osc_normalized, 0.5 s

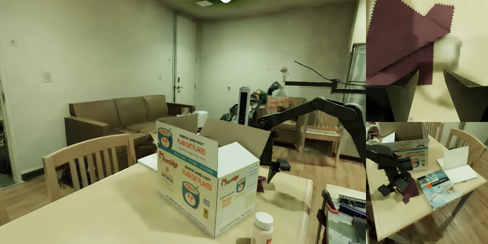R 370 -70 31, -3 1 -100, -94 -35 3, 41. Camera 231 753 448, 53 -82 -23, -84 -55 2

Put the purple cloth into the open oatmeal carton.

[0.003, -0.003, -0.049, 0.000, 0.000, 0.000, 0.04]
